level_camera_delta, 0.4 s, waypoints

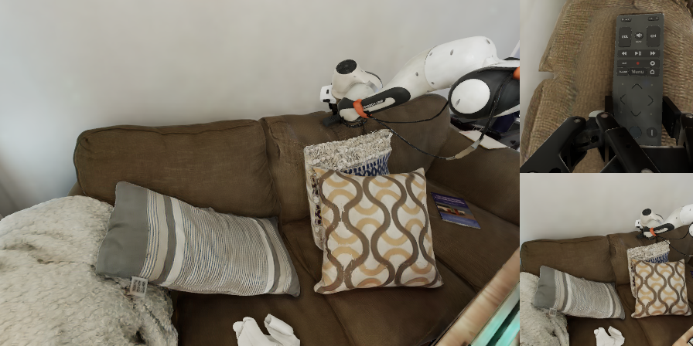R 403 406 1090, 27 77 58, 56 37 -74, 47. Camera 947, 3 57 82, 100 -5 0

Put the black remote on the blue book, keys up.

R502501503503503501460
